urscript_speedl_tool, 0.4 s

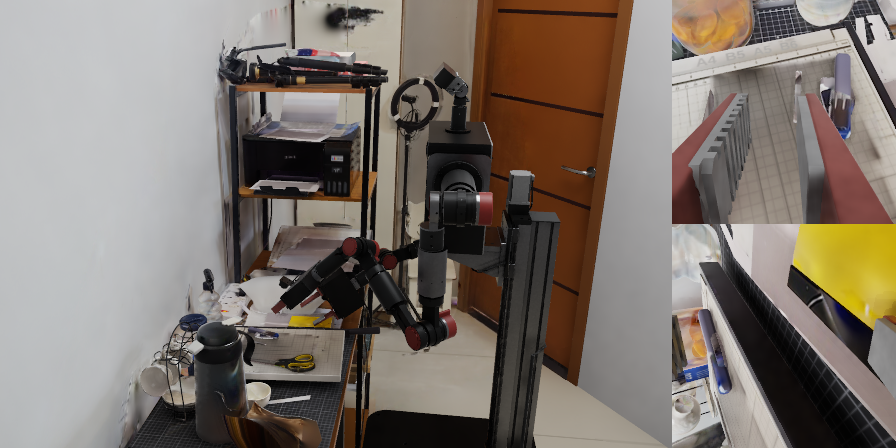R -78 951 1798, -84 50 -22, 48 87 13, 70. L -158 826 1599, -68 70 23, 33 0 95, 18. Camera 1005, 0 34 94, 100 0 0

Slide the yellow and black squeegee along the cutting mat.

speedl(in_tool([0.001, 0.011, 0.004, 0.00, 0.00, 0.00]), a=5) # right
rq_move(0) # right
speedl(in_tool([0.000, 0.000, 0.000, 0.00, 0.00, 0.00]), a=5) # left
rq_move(190) # left
